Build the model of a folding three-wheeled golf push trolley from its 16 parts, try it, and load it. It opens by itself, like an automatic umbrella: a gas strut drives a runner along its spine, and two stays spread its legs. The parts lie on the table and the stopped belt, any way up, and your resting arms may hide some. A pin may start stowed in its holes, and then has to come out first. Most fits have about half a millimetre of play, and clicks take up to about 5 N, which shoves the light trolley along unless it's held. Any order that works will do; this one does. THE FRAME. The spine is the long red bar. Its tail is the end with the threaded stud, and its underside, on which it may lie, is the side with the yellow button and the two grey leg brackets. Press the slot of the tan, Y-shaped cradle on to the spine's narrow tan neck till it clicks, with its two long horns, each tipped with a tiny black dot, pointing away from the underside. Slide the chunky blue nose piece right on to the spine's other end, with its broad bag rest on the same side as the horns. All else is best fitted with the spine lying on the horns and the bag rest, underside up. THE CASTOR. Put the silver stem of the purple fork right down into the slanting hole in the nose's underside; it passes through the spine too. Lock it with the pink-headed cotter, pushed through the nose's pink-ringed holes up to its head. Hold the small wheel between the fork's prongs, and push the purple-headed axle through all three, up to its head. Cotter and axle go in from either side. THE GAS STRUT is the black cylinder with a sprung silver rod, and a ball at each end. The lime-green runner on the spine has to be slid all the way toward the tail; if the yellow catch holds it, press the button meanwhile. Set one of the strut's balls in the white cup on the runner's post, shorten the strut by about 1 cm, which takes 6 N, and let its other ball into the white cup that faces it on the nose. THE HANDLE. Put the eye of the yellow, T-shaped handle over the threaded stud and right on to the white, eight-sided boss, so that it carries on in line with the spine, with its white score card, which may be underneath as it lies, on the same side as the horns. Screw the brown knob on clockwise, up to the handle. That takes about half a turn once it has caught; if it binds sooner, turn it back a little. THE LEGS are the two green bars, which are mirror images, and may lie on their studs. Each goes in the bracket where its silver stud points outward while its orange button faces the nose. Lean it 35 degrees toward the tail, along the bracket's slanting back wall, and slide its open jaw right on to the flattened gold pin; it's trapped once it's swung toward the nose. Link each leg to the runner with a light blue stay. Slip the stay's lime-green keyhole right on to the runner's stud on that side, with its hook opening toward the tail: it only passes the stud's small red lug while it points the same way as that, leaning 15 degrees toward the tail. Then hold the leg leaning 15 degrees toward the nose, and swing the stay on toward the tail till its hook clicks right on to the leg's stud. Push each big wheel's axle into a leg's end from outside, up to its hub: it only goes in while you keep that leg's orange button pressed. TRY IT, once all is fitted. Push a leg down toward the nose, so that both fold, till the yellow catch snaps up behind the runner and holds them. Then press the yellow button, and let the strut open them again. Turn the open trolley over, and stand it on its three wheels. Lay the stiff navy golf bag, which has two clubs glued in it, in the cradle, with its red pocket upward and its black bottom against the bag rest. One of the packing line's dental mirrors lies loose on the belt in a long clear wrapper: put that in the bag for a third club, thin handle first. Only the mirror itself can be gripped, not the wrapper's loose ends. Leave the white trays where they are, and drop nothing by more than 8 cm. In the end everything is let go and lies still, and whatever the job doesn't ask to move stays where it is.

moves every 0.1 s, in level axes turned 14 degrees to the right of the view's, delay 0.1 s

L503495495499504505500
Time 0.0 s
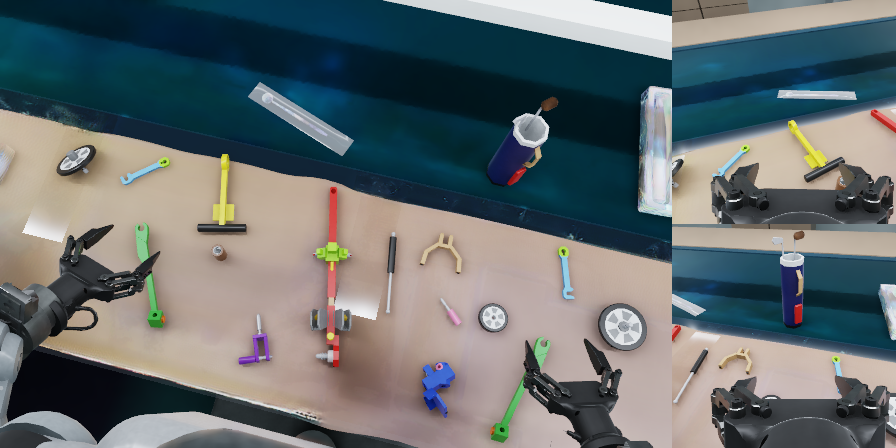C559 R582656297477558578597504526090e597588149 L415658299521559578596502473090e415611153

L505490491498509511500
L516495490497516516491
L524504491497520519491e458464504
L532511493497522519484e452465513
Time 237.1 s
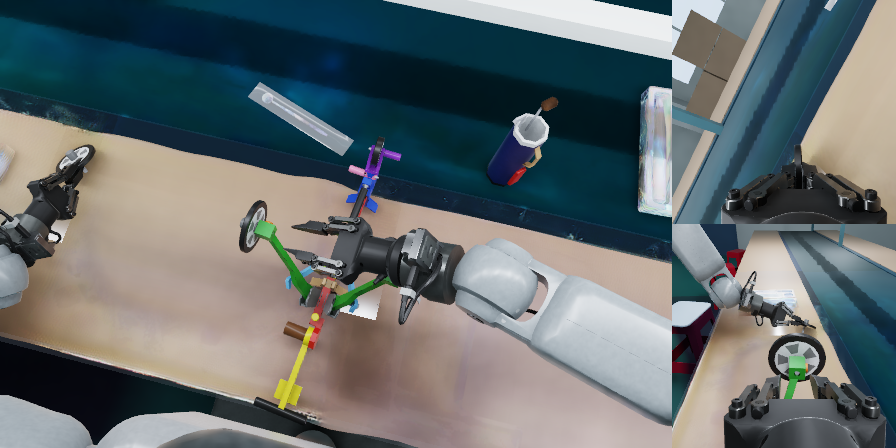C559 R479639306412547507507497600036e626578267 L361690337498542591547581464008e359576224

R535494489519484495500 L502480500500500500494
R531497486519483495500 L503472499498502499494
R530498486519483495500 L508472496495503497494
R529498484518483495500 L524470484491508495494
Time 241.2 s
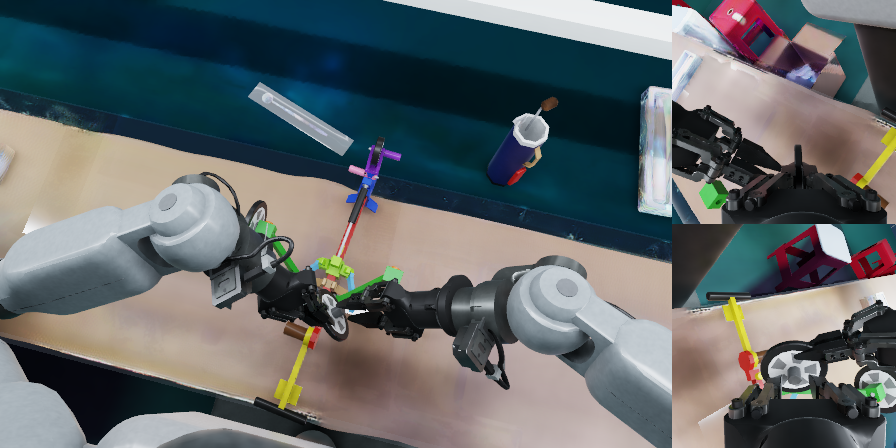C559 R502647287428568491434436539032e635571251 L500650282559579485428544446008e380614253

R496505500
R496505500
R497504501
R498502501500500500476
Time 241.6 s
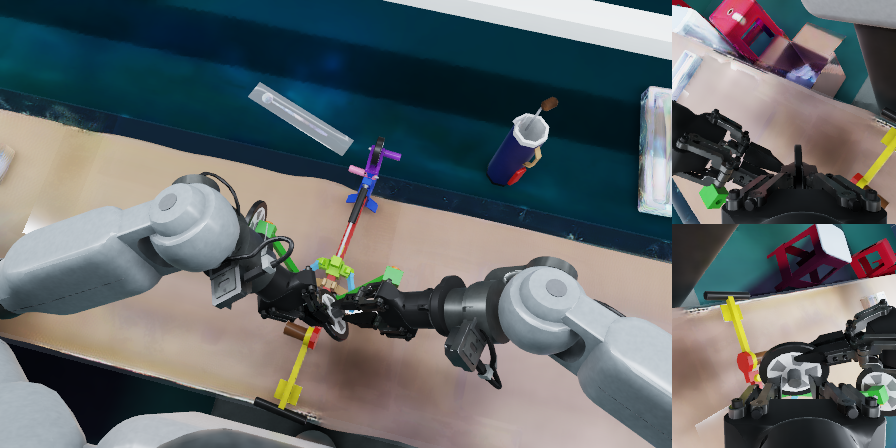C559 R500648286428568490434436539032e634572253 L500650282559579485428544446008e380614253

R500501502501500500476
R501501501501500500484
R500500501500500501492
R500499501500500500492
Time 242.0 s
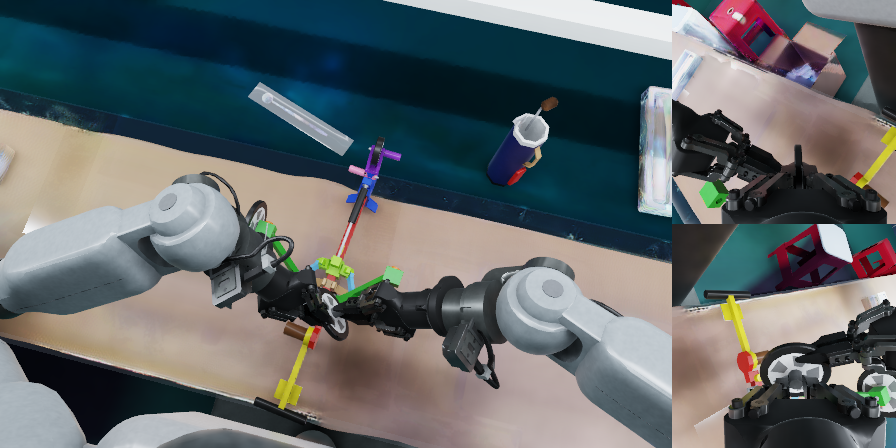C559 R500649287428568491434435538017e634572254 L500650282559580485428544446008e380614253

R500499501500500500492
hold
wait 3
L500500500500501500515
L500500500500501500515
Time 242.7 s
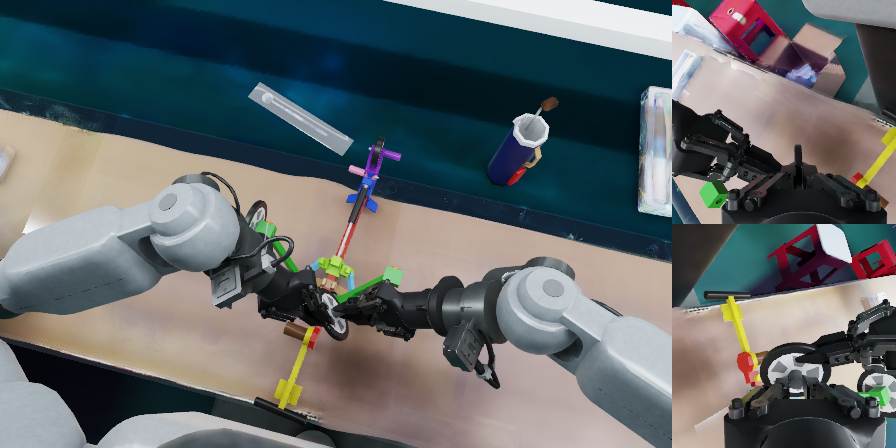C559 R500649286428568490434435539017e634572254 L500650282559579485428544446009e380614253

L500500500500500500513
hold
hold
hold
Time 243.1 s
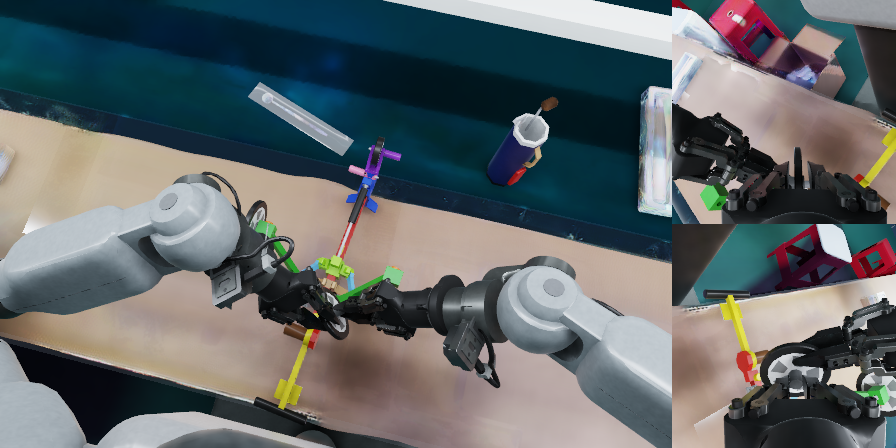C559 R500649287428568491434435538017e634572254 L501650282559579485428544447022e380614253

hold
L491490503
L483479505
L483477508e483472502
L486480506e483469503
R505491500 L491480506498497499500
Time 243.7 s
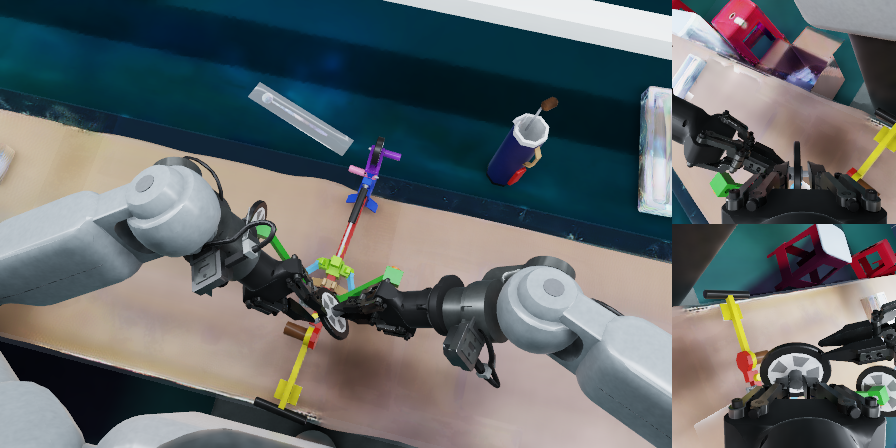C559 R500649287428568491434435538017e634572254 L496644283559579484428544446022e377609253

R510481500 L496478506495495498500
R523468500498504502490 L502484514489490495505e495488503
R534461498496508505490 L507492521485485493505e496490501
R548466502493514507490 L507502525482483493508
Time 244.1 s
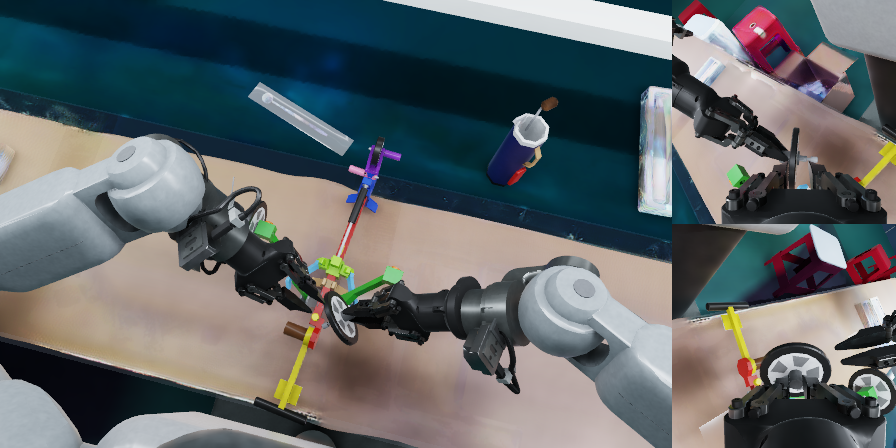C559 R506640285426566489436435542017e637570243 L495636286565573482436540434025e373602254

R556474505490519507490 L509506525481483492506
R555488511489523507490 L511508525481483492509
R550498515490525508490 L511508525481483492506
R541509515489525508490 L513508525482483492506
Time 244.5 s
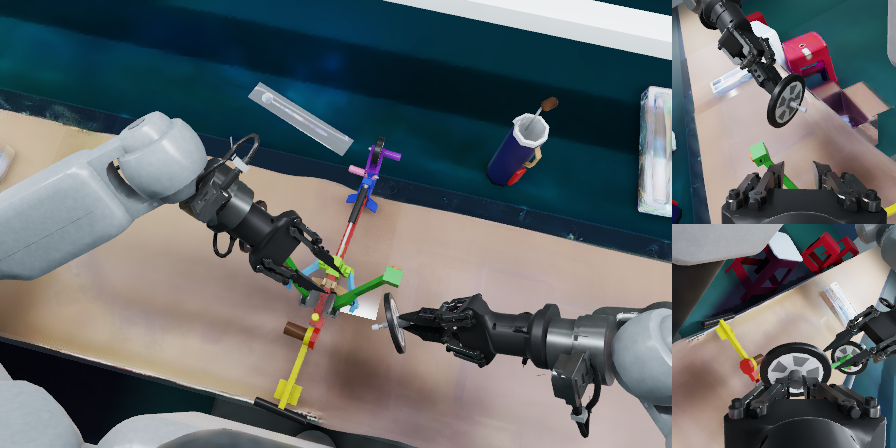C559 R525630287417556500457437564017e640568215 L499637295578560481459525412035e374605253

R534515516488524507490 L513508524482483492500
R525520517488524507490 L516508517484486493500
R519523519490524507490 L519510513487488495500
R508523515491520506490 L519508506492493496500
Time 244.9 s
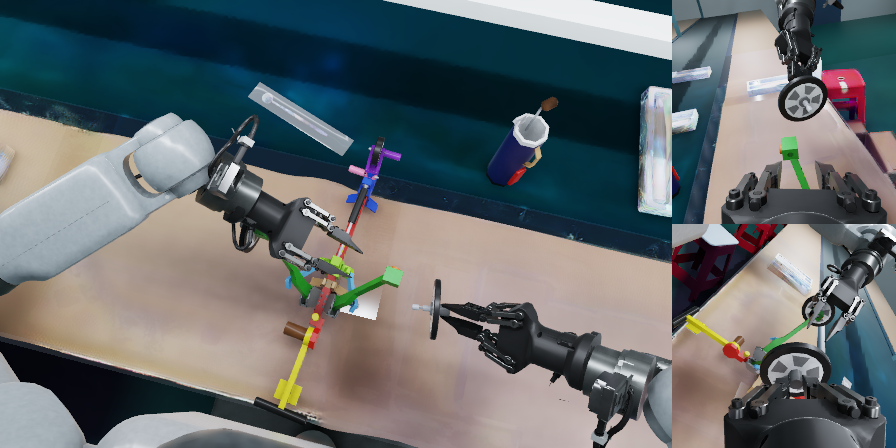C559 R536635294415548522490444583017e638566201 L506641303587548486482505402039e377611252

R500521513492517505490 L517507501496497498500
R490514507495510504490e502504508 L510504500
R483509502497503502490e503506512 L504501499
R488502502
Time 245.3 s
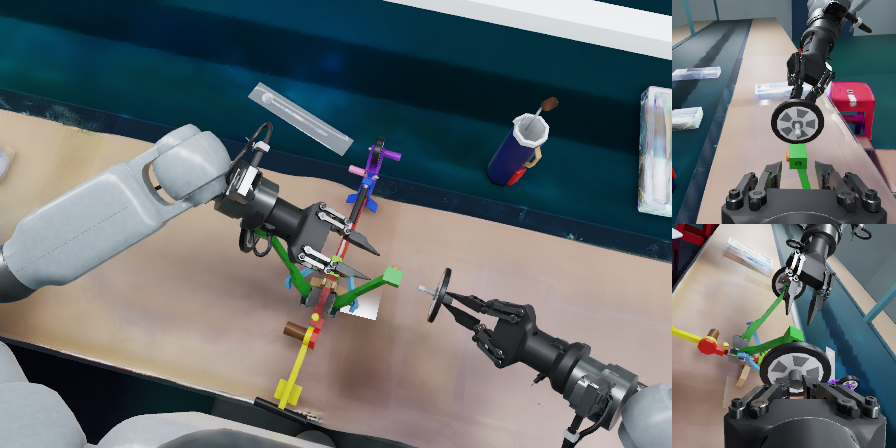C559 R536643300418545536512452587017e638565201 L511643304589545488486500401039e381615252

R494499500
hold
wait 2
R497500500 L507504500
R495501501 L513507499
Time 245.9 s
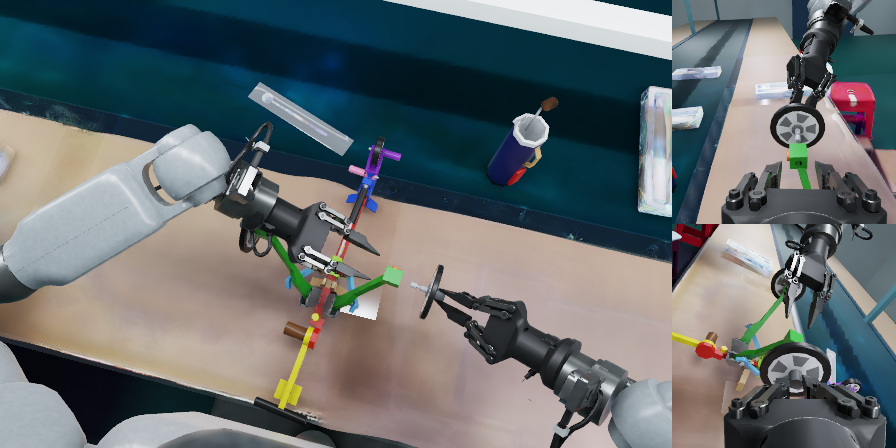C559 R534643300418545535512453587017e638566203 L512643304589545488487500401039e381615252

R495500501 L510505497
R495500500 L508504498499499500500
R496500500 L509505499
R496500500 L510505497
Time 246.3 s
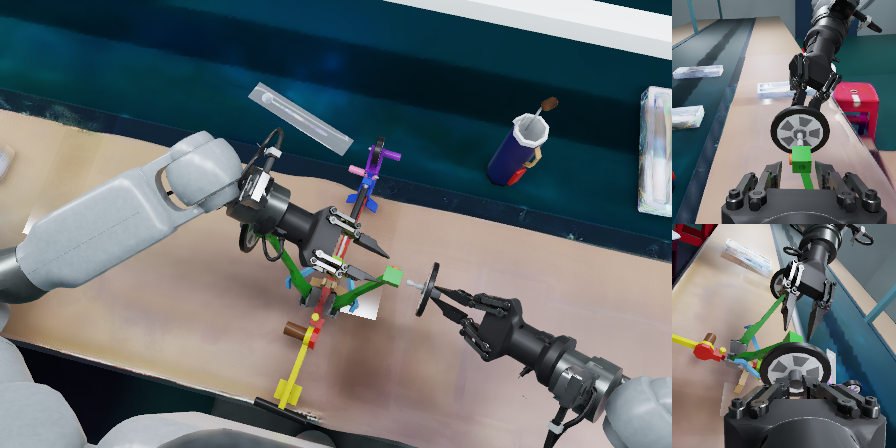C559 R533643301418545536512453587017e638567205 L515645304589545489488500401039e383617253

R497500500 L507503498
R498500500 L505503499
L505503499
L505503499
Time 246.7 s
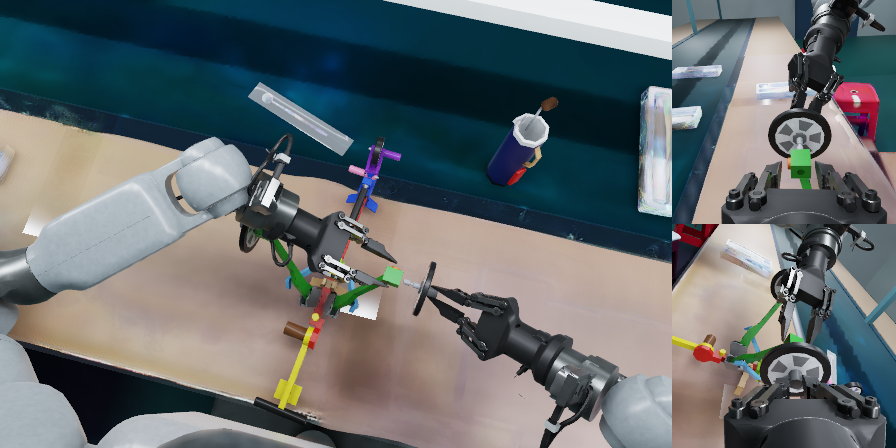C559 R531643301418545535512453587017e639567206 L518646304589545489488499401039e385619254

L505503499e500497505
L505503499e500497505
L502502499
L501500500500500500476
